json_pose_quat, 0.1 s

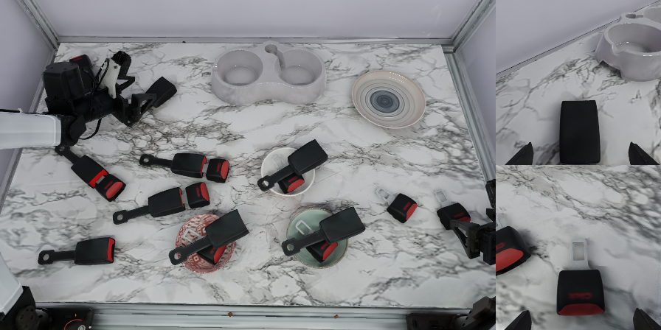R 206 -445 63, 67 21 -71, 30 -96 0, 79. L 522 268 73, 70 -59 -41, -65 -76 -1, 78. Camera 1 -6 720, 44 2 -90, 1 -100 -1
{"right": {"position": [0.206, -0.445, 0.063], "rotation": [0.055, -0.914, -0.140, -0.376], "gripper": 0.079}, "left": {"position": [0.522, 0.268, 0.073], "rotation": [0.184, 0.786, -0.293, 0.512], "gripper": 0.078}}

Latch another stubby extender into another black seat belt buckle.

{"right": {"position": [0.228, -0.450, 0.041], "rotation": [0.039, -0.902, -0.149, -0.402], "gripper": 0.080}, "left": {"position": [0.549, 0.257, 0.053], "rotation": [0.176, 0.781, -0.284, 0.528]}}
